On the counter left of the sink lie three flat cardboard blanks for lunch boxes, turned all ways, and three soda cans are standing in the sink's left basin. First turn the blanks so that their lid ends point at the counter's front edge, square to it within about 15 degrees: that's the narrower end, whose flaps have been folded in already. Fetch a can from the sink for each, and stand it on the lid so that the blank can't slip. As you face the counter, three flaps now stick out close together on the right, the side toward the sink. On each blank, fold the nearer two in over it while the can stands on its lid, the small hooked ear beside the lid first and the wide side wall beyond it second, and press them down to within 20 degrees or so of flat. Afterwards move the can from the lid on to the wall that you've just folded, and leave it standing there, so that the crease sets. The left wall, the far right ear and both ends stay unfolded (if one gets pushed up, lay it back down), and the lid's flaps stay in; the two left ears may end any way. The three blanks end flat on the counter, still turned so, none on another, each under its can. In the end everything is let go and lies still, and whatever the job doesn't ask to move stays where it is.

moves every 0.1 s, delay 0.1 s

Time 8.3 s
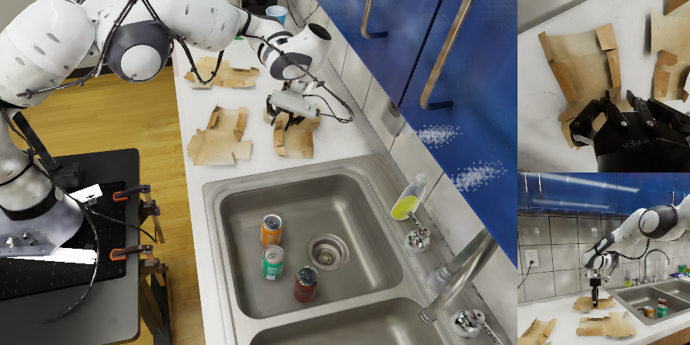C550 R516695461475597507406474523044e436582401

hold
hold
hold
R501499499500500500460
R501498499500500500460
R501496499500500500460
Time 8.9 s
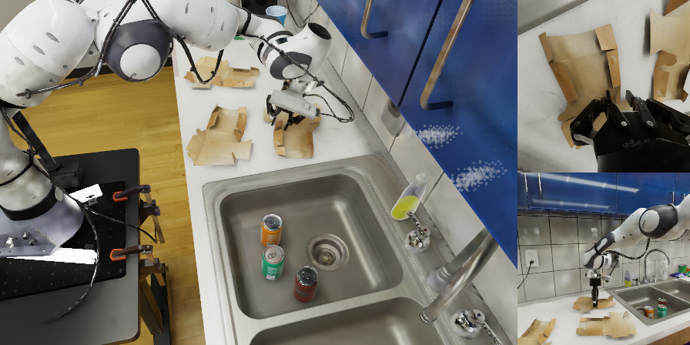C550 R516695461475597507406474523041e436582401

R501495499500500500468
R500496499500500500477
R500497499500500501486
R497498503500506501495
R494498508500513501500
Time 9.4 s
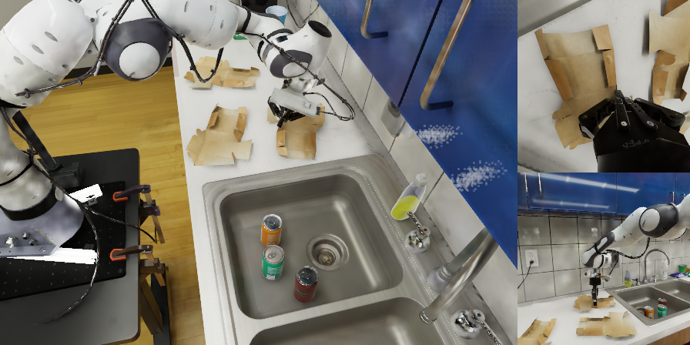C550 R516693462476597507406475523002e436581401

R497498511500521501500
R500498514500525501500
R504498513500527501498
R508499511500528501498
R511499508500529501498
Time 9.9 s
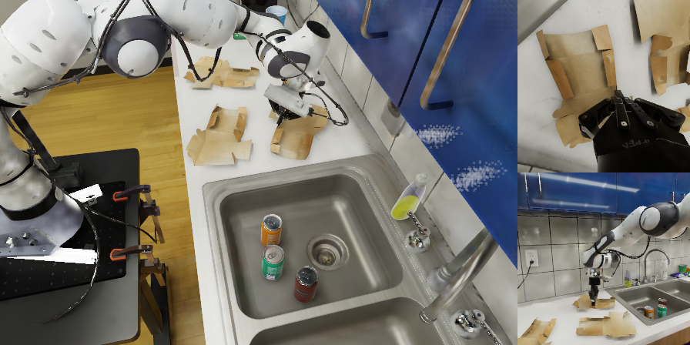C550 R517693464477597512414475544002e436580401

R512500506501529501498
R514500504501529501498
R514500503500529501498
R514500502500529501498
R513500502500529501498
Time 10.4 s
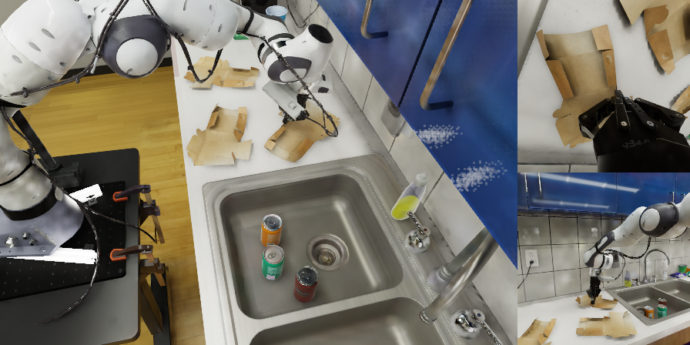C550 R522693465483597519433475570002e436580401

R512500501500529501498
R511500499501529501498
R510499498501529501498
R508499497501527501498
R504498498500521501498
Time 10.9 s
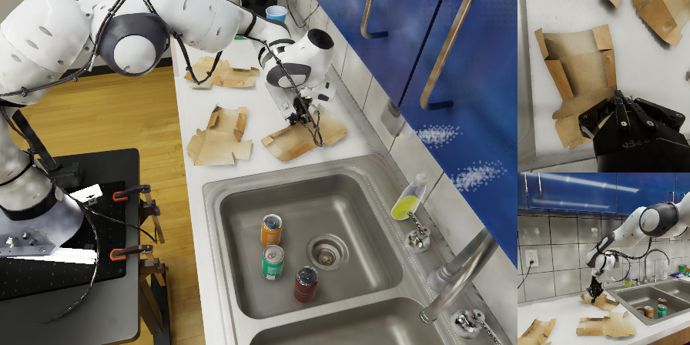C550 R528693463491597524459474588002e436579401

R502498498500521501498
R501498498500524501498
R500499499501519502498
R498499497501520502498
R497499496501523502498
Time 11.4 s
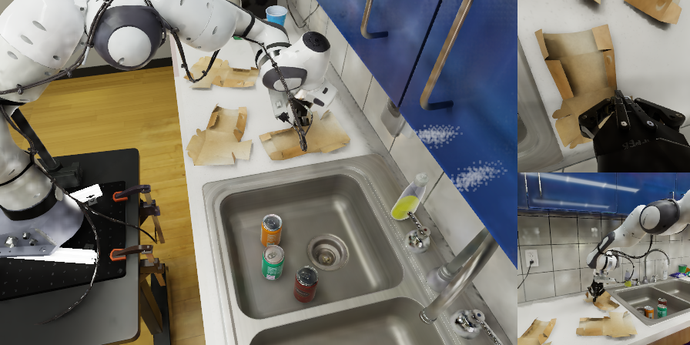C550 R530693461497597525481475595002e434577401

R497499497500518501498
R495499500500512501498
R495498503501507502498
R496498504501505502498
R497499503501504502498
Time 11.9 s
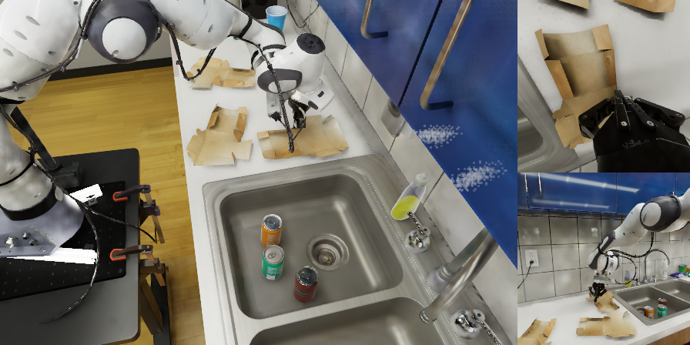C550 R530693459501597525495475597002e433574402

R497499504501504501498
R497500503501503501515
R498500503500502501515
R500500502500501500514
R500500501500500500505
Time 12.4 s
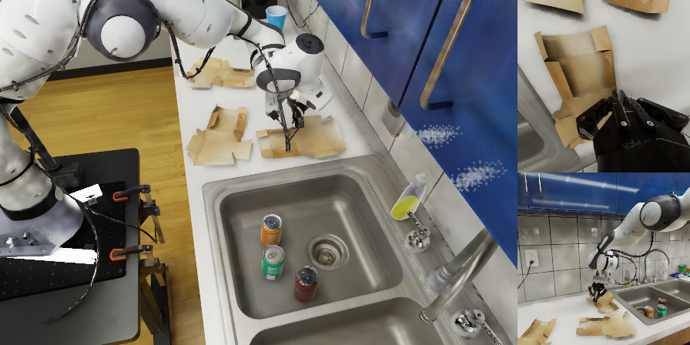C550 R529693460500597526499474597015e432574402

hold
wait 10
R501486496
R501471492
R498459487
R491453482
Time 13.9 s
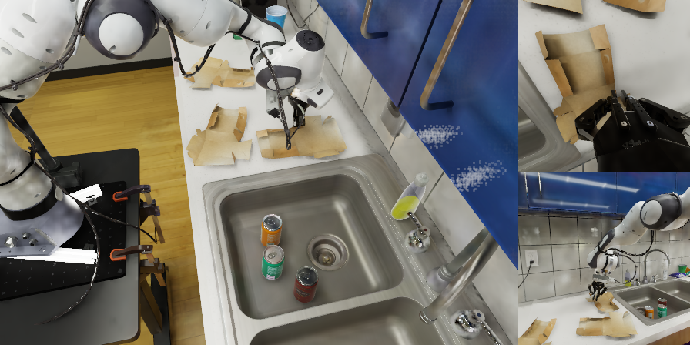C550 R530689460502596526499474597017e431572402

R481461479498507504500
R474471477496515507500
R466483476495522508500
R462490476494525509500
R460493477494527508500
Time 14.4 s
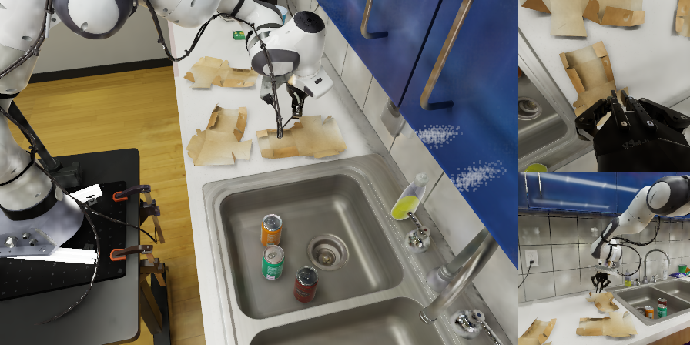C550 R528677454502597525511475596017e427562399

R460492477494528507500
R462492477494529506500
R462491478495529505500
R463492478495529504500
R464493478495528504500
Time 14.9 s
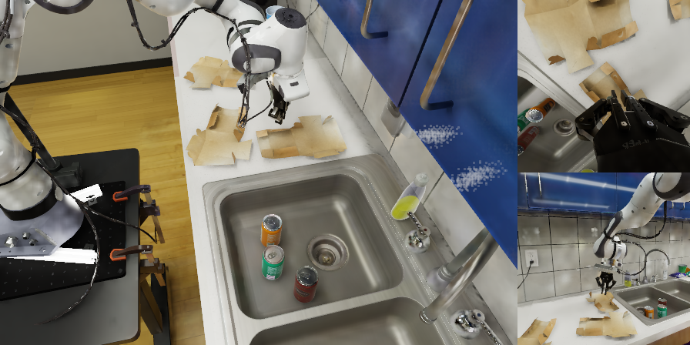C550 R514675445500598518548484586017e417552399

R464494477494528504526
R465495477494528503526
R465496477494529502524
R465496478494529502515
R465497478494528502506
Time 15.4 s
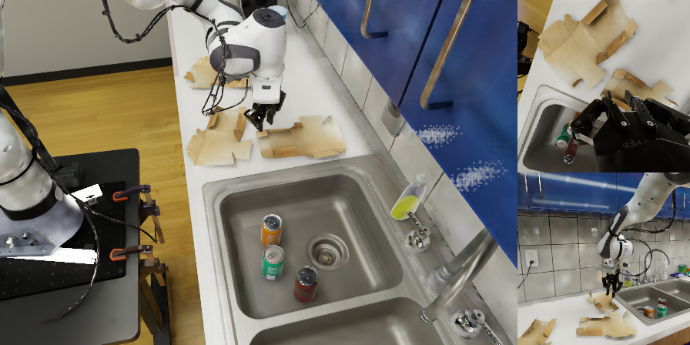C550 R501675437499599512576493564041e409545398

R466497479494528502500
R467498479494528501500
R468498479494528500500
R477497485496520499500
R479497487497518499500
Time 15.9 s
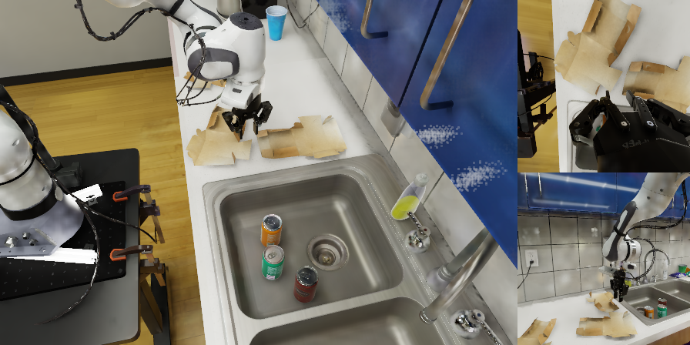C550 R489676430499600505594499534043e402540396

R482496488497517499500
R484496488497517499500
R489496492497512499500
R491495494498510499500
R493495495498509498500
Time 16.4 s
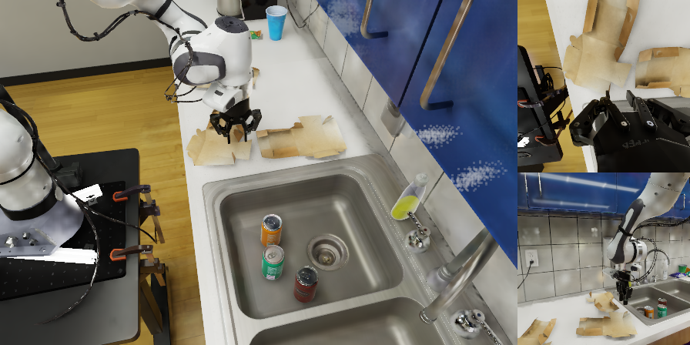C550 R482677425498600502599501515043e398537394

R494495495498509498500
R494495495498509498500
R494495496498508498500
R495495496498508498500
R495495497498507498500
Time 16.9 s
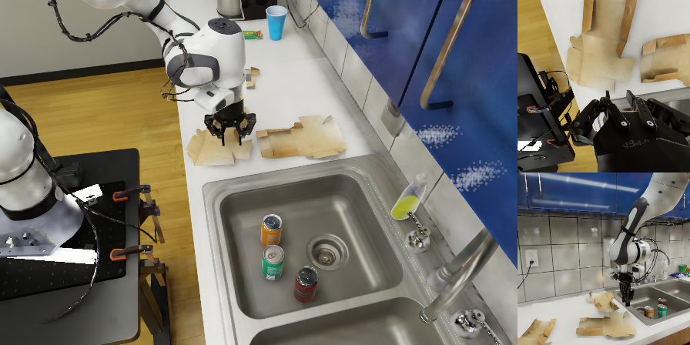C550 R478677423498600501600502504043e396536392

R498495499499505498500
R501494500499503498500
R503494501
R504494501
R505494501
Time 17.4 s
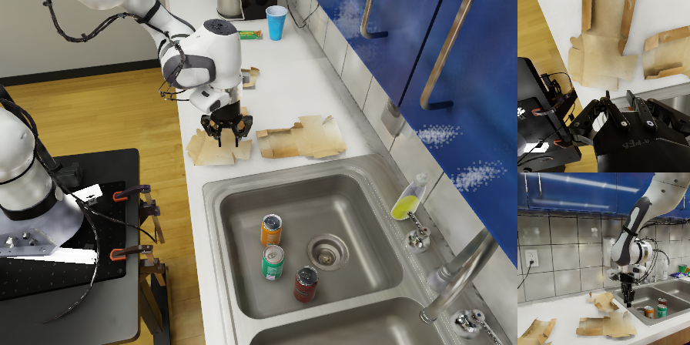C550 R476677422498600500600502499043e395535392

R505494502
R504495502
R503496502
R502498501
hold
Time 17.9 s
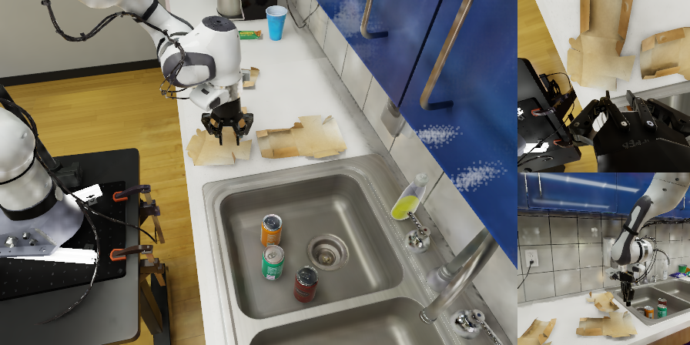C550 R477676422500600499600500498043e395535391

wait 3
R503514502
R504524503
R504527504
R504532503
R505532502
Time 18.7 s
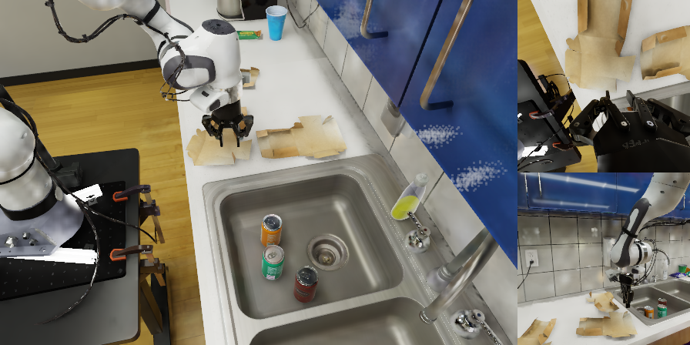C550 R477679423501600499600499497043e396536393

R506529502
R506524502
R506521503
R506519503
R506518503
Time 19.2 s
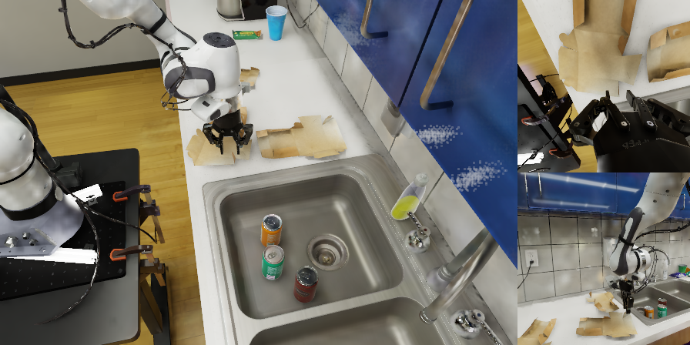C550 R477686422501600498600499497043e399539398

R506518503
R505518503
R505518503
R505515503
R505513503
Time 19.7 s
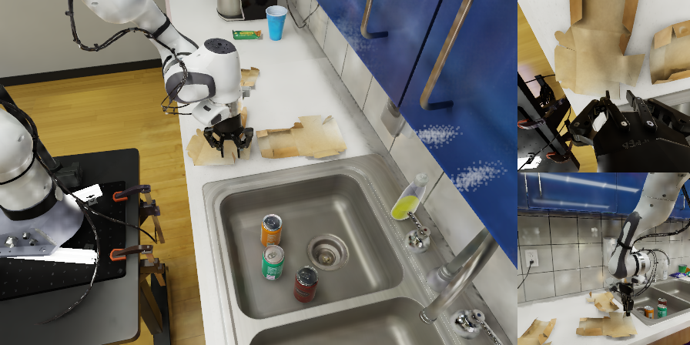C550 R477690422501600498600499497043e401541400

R505510503
R505509503
R504508503
R504508503
R504508502
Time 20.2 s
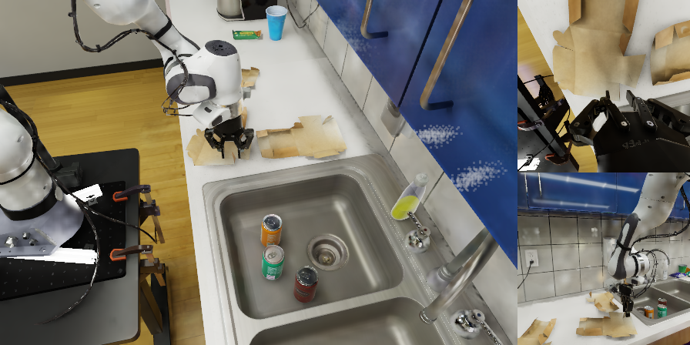C550 R478691423501600499600499498043e402542400

R503506501
R502503501
hold
hold
hold
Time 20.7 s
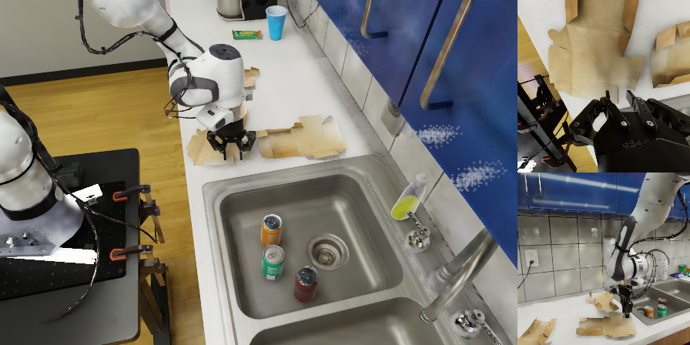C550 R479693423500600499600500499043e403543402

R499498500
R498499499
R498499499
R498499499
R498499499
R498499499
R498499499
R498499499500501500460
R498499499500501500460
R498499499500501500460
R499499500500501500469
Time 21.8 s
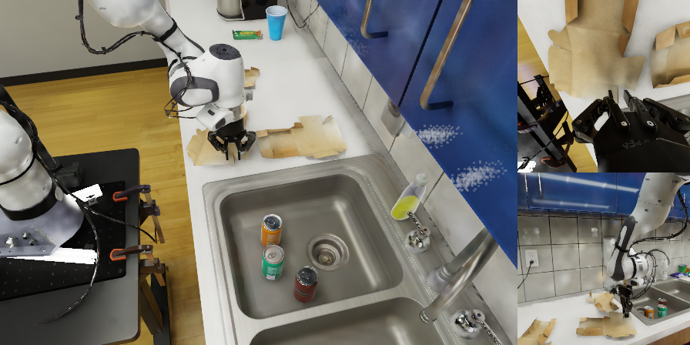C550 R479693423500600499600500498027e403543402

R499498500500501500478
R499498500500500500487
R499498500
hold
hold
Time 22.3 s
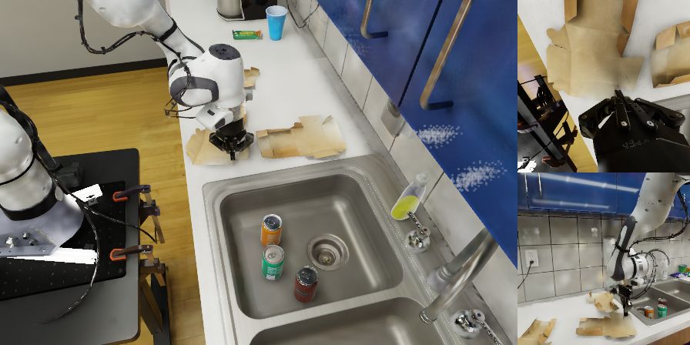C550 R479693423500600499600500498002e403543401

hold
hold
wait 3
R496500507500492500498
R492499515500484500498
R493499525500477500498
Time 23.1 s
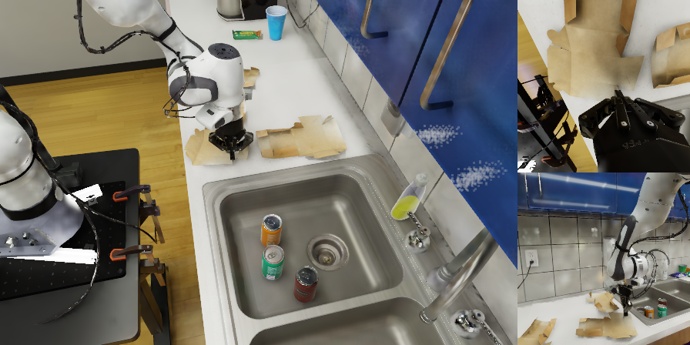C550 R478692424500600499600500501002e403543401

R496499533500474500498
R503500538500472500498
R509501541500471500498
R514502543500471501498
R518506544499471501498
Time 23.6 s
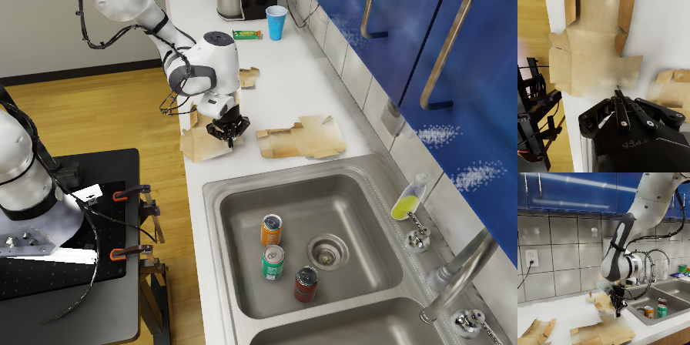C550 R476690436502600500595498531002e402543403

R521509544498471502498
R523512544498472502498
R523513544498472502498
R524514544498471502498
R523514544498471502498
